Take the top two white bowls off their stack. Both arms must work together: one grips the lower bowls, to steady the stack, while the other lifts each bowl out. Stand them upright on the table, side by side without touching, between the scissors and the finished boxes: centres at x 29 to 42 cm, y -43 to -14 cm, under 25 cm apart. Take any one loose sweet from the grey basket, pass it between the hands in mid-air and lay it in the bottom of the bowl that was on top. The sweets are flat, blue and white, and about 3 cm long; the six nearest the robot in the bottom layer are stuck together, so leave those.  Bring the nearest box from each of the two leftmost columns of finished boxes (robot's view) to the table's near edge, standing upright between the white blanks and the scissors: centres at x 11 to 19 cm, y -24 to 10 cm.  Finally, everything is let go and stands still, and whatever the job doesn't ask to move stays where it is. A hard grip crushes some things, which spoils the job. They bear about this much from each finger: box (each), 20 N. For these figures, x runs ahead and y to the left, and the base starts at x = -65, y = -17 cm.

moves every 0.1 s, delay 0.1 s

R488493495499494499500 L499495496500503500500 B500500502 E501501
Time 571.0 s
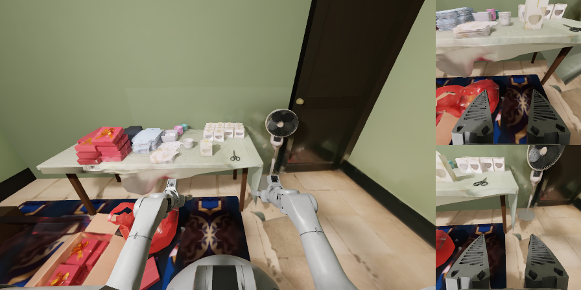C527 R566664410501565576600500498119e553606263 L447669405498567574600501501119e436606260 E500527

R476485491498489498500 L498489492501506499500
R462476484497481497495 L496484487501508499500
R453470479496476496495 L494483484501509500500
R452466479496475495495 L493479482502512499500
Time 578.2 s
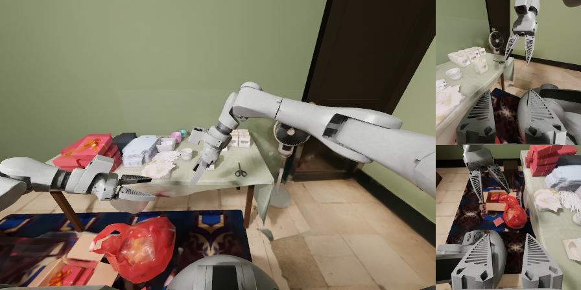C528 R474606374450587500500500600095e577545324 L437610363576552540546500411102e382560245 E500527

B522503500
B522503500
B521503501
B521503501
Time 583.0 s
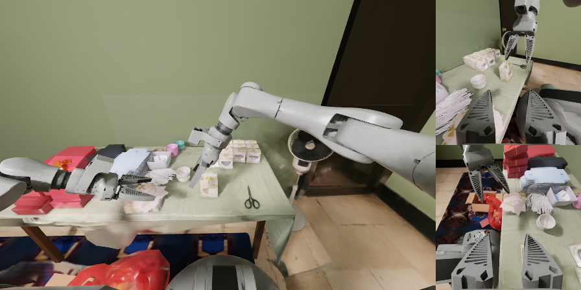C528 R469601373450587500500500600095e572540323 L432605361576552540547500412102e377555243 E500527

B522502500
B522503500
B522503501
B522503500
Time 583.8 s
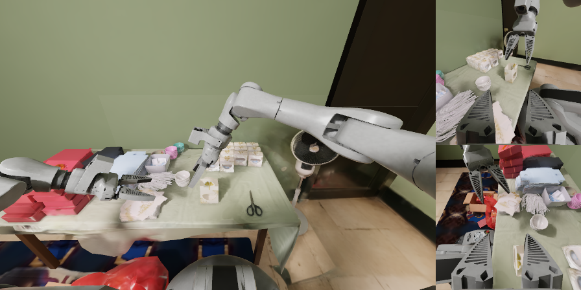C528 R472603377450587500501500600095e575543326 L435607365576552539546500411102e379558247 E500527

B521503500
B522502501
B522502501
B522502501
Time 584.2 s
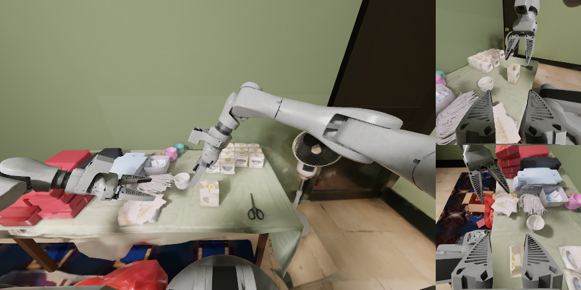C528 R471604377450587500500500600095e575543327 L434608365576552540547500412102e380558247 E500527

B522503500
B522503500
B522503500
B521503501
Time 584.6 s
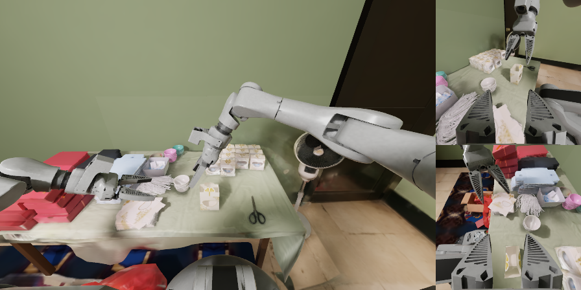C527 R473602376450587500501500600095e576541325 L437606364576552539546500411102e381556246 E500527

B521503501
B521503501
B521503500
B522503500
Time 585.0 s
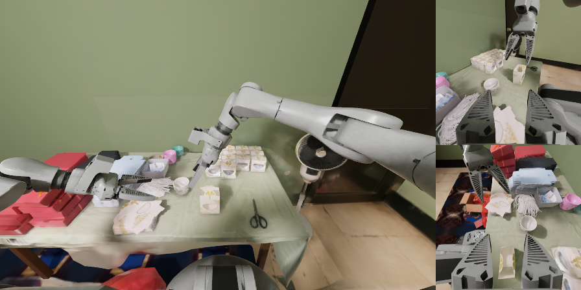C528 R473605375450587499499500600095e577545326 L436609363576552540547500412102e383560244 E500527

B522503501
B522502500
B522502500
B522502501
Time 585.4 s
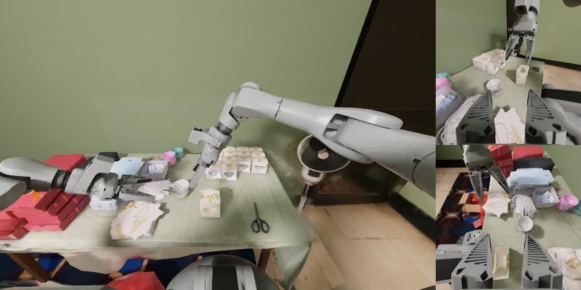C528 R475602374450587499499500600095e579542325 L439606362575552541548500412102e385557243 E500527

B521503501
B521503501
B521503501
B521503500
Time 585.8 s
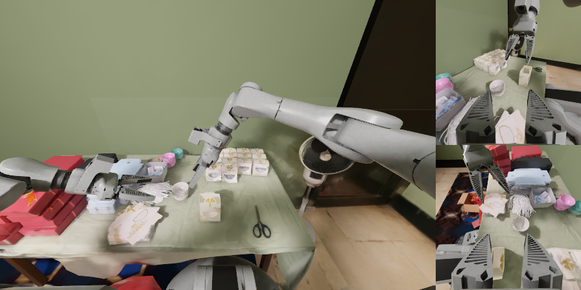C528 R474602375450587499500500600095e577541325 L437606363576552540547500412102e383556245 E500527

B522503500
B522503500
B522503501
B522503501
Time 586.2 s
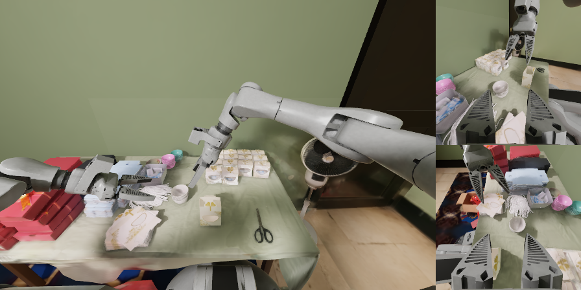C528 R471606373450587499499500600095e575545324 L435610361576552540547500412102e381560242 E500527

B522502500
B522502500
B521502501
B521503501
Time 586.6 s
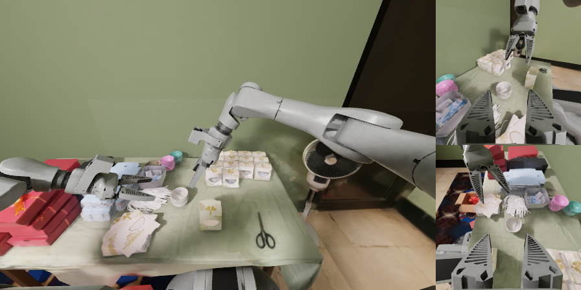C527 R470604371450587499500500600095e574544322 L433608360576552540547500412102e379559241 E500527

B516502500
B511502500
B507502500
hold
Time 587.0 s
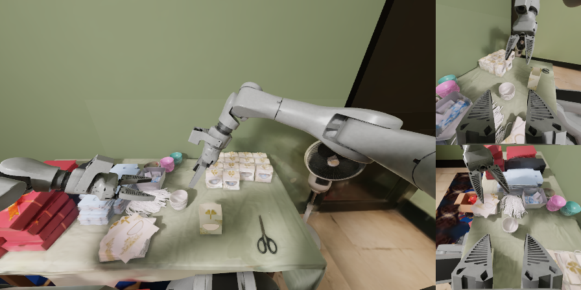C527 R473602374450587500500500600095e577541324 L437606363576552540547500412102e382556244 E500527

hold
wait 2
R495509501 L503512503
R489518503 L506524506
R483530503 L508536511
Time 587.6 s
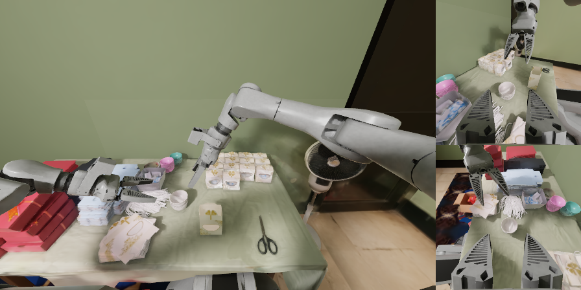C527 R473602374450587500500500600095e576542324 L439609362576552539546499411102e383556245 E500527

R478536503500501501500 L509542514e501502516
R480533501 L508536514e500498516
R484528500 L503527512
R491516500 L501511509
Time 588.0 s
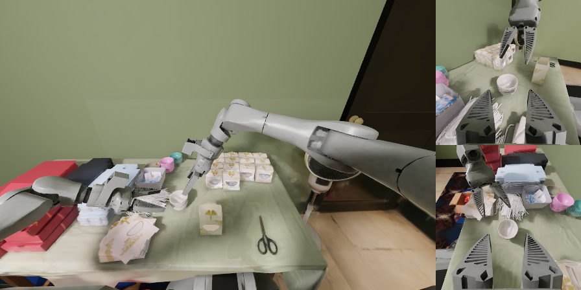C527 R466614376449586500501500600095e570548323 L443626366576552539546498411102e384558250 E500527

R497507499 L499501506
R500502500 L499498503
hold
hold
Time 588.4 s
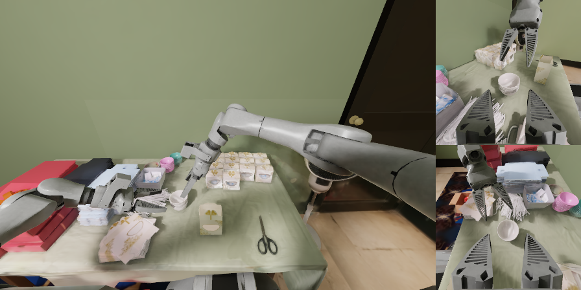C527 R464617376449586500501500600095e568549322 L443627368576552540547499412102e385560252 E500527

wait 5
R495506500 L508508504
R491512500 L515516508
R485518499 L522521513
R482522499500499499500 L526523516501499499500
R485522498 L524518516e507509515
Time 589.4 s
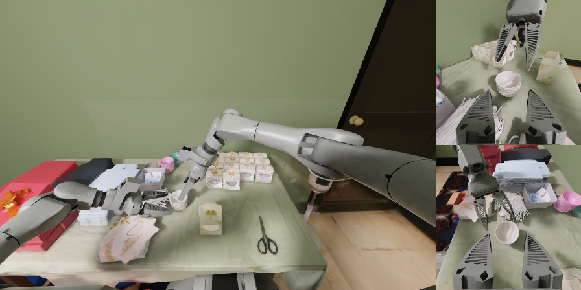C527 R461622376450586501501500600095e565551322 L450635371576552539547499412102e387564256 E500527

R489520498 L520513513e505505514
R495517499 L509503509501500500495
R498515499 L503499504501500500495
R499508500500500500495 L500499501500500500494
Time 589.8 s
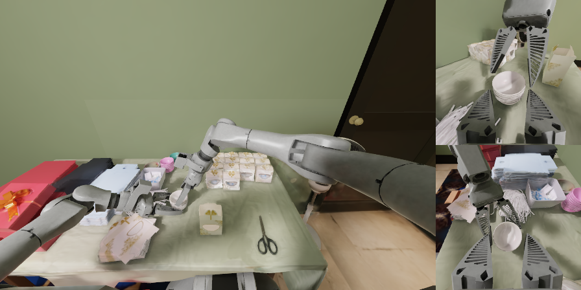C527 R457630376450587500500500600095e560554320 L456640375576551540547500412098e389567260 E500527

R499503500500500500495 L500500500500500500494
R499501500500500500494 L500500500500500500494
R500501500500501500494 L500501499500500500494
R500501500500500500494 L500501499500500500494
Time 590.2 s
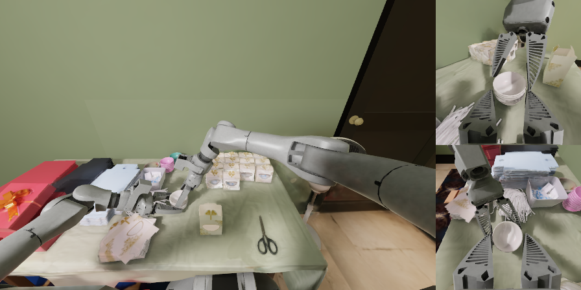C527 R457631376450587501500500600087e560555320 L456640375576551540547500412088e389567260 E500527

R501500499500500500494 L500501499500500500494
R500499499500500500494 L500500500500500500494
R500499500500500500494 L500500500500500500494
R501500501500501500494 L500500500500500500494
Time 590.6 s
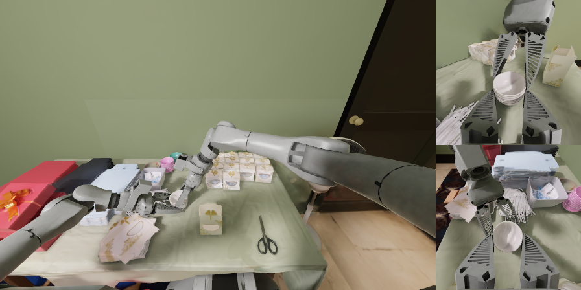C527 R457631376450586501500499600079e560555320 L456640375576551540547500412081e389567260 E500527

R500500500500501500495 L500500500500500500495
R500500500500500500495 L500500500500500500495
R500500500499500500507 L500500500500500500507
hold
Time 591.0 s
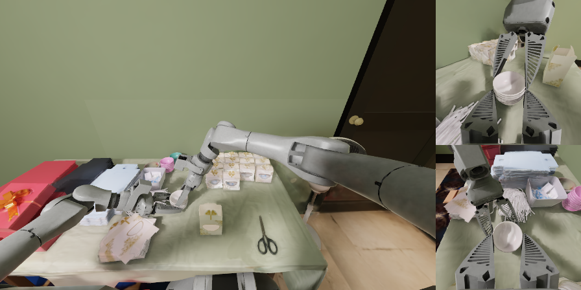C527 R457631376450587501501499600079e560555320 L456640375576551540547500412080e389567260 E500527

hold
hold
hold
R500487499
R500475499
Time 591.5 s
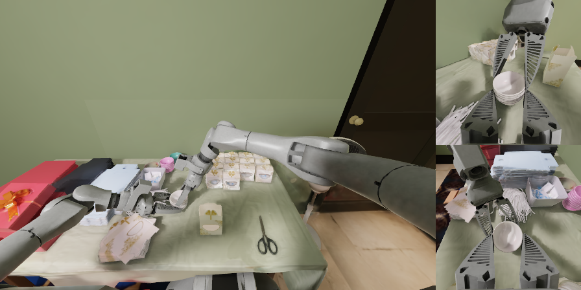C527 R457631376450587500501500600079e560555320 L456640375576551540547500412080e389567260 E500527

R511466501501502500500
R523463502501504500500
R547479504501508500500
R564495506501511500500
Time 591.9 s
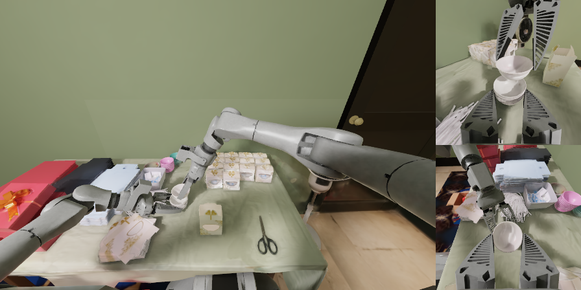C527 R463619376450586502504500600079e568551321 L456640375576551540547500412080e389567260 E500527

R574507504499512500500
R574508502499512500500
R575508502500512499500
R575509501500512499500
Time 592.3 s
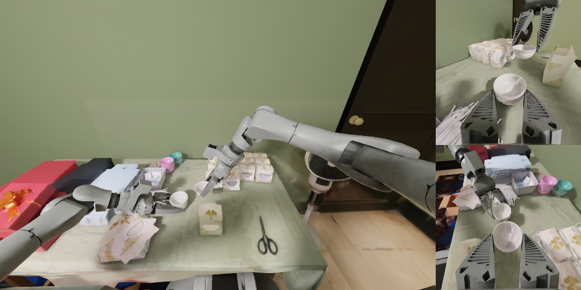C527 R490618377450586510520500598079e590555315 L456640375576551540547500412080e389567260 E500527

R574508501499512499500
R574509501499512499500
R574508502500512499500
R574507501500512500500
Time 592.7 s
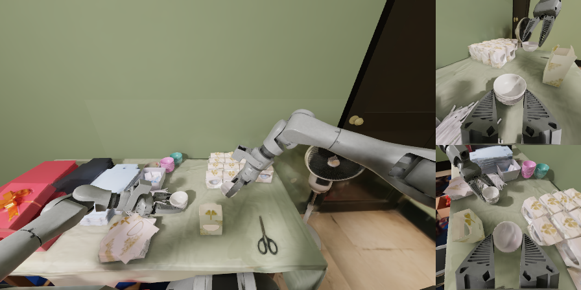C527 R519620378453586518535500594079e609556303 L456640375576551540547500412080e389567260 E500527

R569510501500511500500
R566514501500510499500
R545525500500507499500
R526534500500504500500
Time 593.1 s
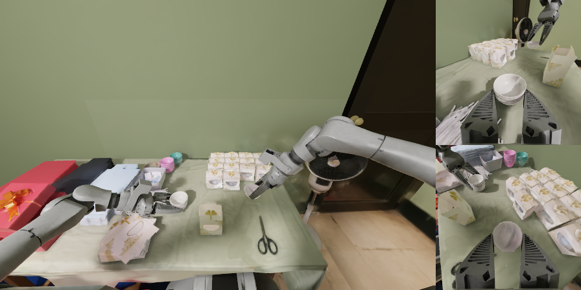C527 R545625379456586524548500588079e621555289 L456640375576551540547500412080e389567260 E500527

R510535499
R505532500
R500521500
R499512500
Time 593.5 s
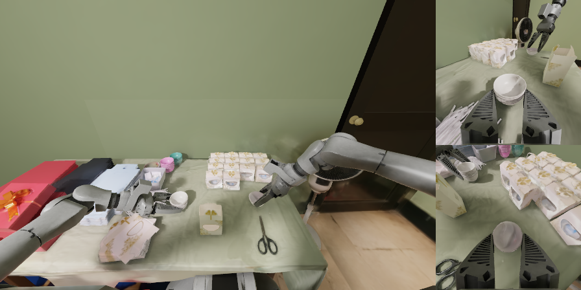C527 R549636378456586525550500586079e623558285 L456640375576551540547500412080e389567260 E500527

R500506501501500500515
R500503501501500500515
R500501500500500499510
hold
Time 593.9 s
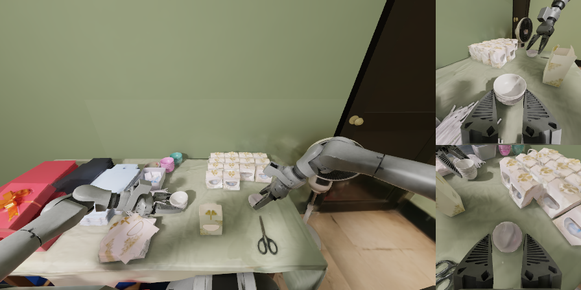C527 R549639378456586525550500586092e623559284 L456640375576551540547500412080e389567260 E500527

hold
hold
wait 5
R500488500
R500476500
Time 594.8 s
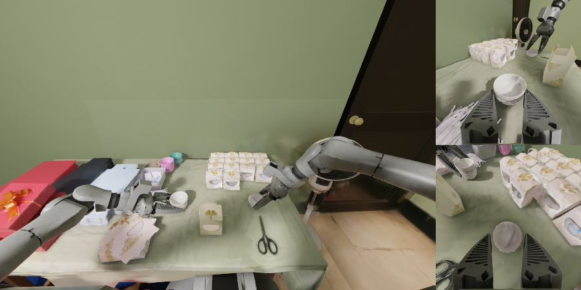C527 R549638378457587525550500586092e622558285 L456640375576551540547500412080e389567260 E500527

R484466500500497501500
R469464500500495501500
R449473500501491501500
R436484499501489501500
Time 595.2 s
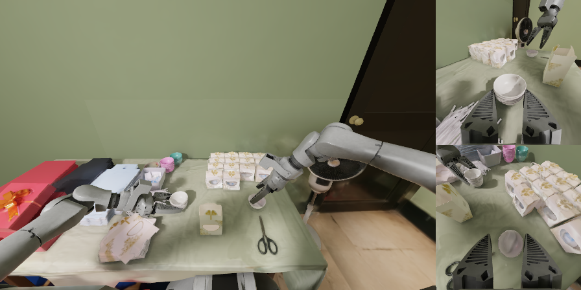C527 R541627378456587523546500589092e620556291 L456640375576551540547500412080e389567260 E500527

R429491497500488501500
R429490498500488501500
R429490498500487501500
R430490498500487501500
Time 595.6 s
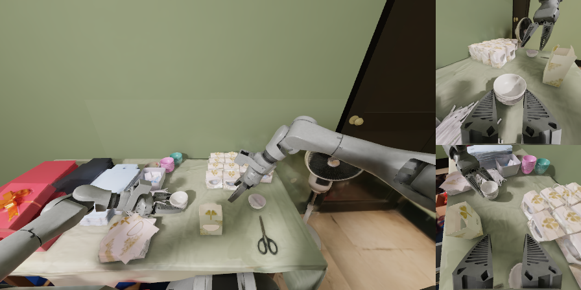C527 R515625377453587516531499595092e606558304 L456640375576551540547500412080e389567260 E500527

R429489499500488501500
R427488499500488501500
R427489498500487501500
R428489498501487501500
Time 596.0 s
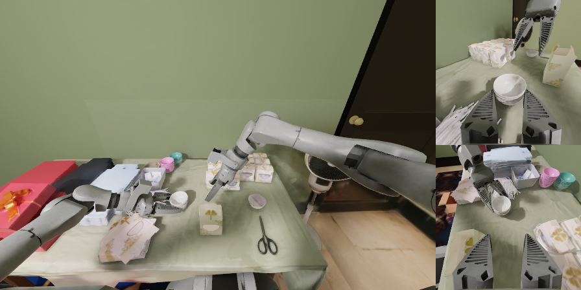C527 R488623377451587507515500599092e587556316 L456640375576551540547500412080e389567260 E500527

R433495498501489501500
R438502498500491502500
R453515497500495501500
R465525497
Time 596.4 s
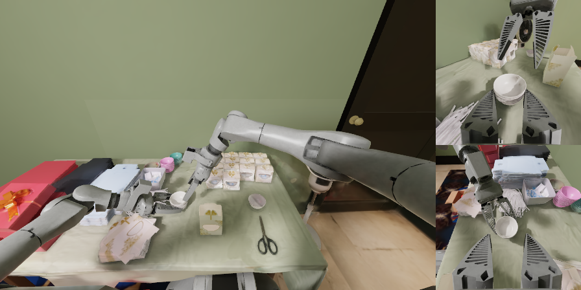C527 R464623377450587502502499600092e568553321 L456640375576551540547500412080e389567260 E500527

R480527497
R491524497
R497514498499499501495
R498505498499499501495
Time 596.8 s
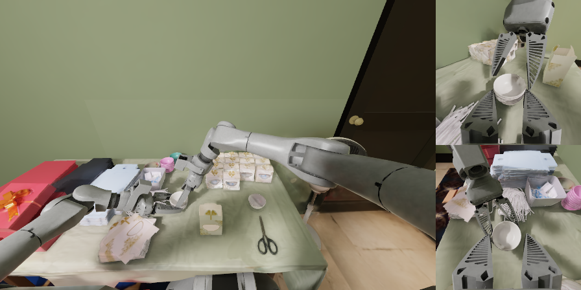C527 R457632377450587501501499600092e560556319 L456640375576551540547500412080e389567260 E500527

R498501498499500501494
R499501498499500500494
R499501498500500500494
R499500498500500501494
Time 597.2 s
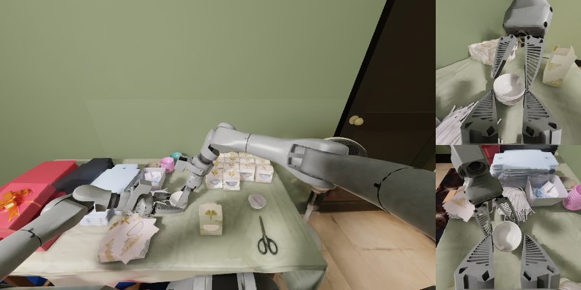C527 R457633376450587501501499600082e560557319 L456640375576551540547500412080e389567260 E500527

R500501499500500500494
R500500500499500500494
R500500500500500500495
R500500500500500500495
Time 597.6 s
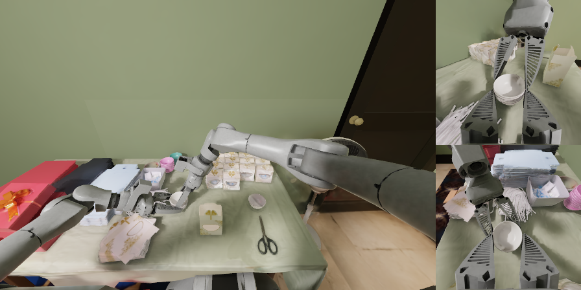C527 R457633376450586501501500600079e560557319 L456640375576551540547500412080e389567260 E500527

R500500500500500500507
hold
hold
hold
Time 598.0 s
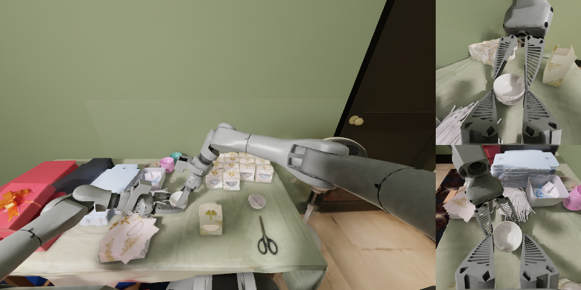C527 R457633376450586501501500600079e560556319 L456640375576551540547500412080e389567260 E500527

R500488500
R500476500
R510465501500503501500
R522462502500505501500
R545480505501510500500
